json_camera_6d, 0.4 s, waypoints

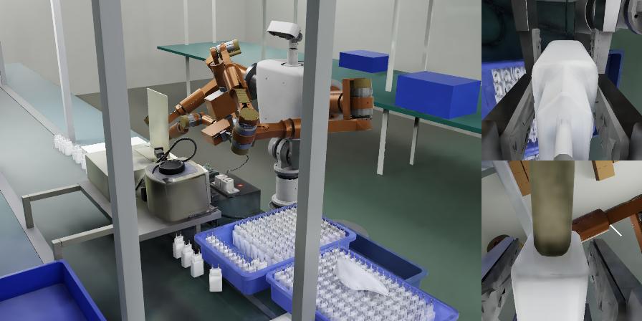R -2 -91 1870, 56 29 -78, 78 -50 37, 32. L -14 -124 1849, 27 81 52, 78 -50 38, 23. Camera 933, 0 -94 -34
{"right": {"position": [-0.002, -0.091, 1.870], "rotation": [0.283, 0.816, 0.504, 0.781, -0.501, 0.372], "gripper": 0.032}, "left": {"position": [-0.014, -0.124, 1.849], "rotation": [-0.564, -0.306, 0.767, 0.782, -0.496, 0.377], "gripper": 0.023}}

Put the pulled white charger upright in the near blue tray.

{"right": {"position": [-0.001, -0.087, 1.874], "rotation": [0.285, 0.816, 0.502, 0.781, -0.502, 0.373], "gripper": 0.036}, "left": {"position": [-0.014, -0.124, 1.849], "rotation": [-0.565, -0.304, 0.767, 0.781, -0.496, 0.379], "gripper": 0.015}}
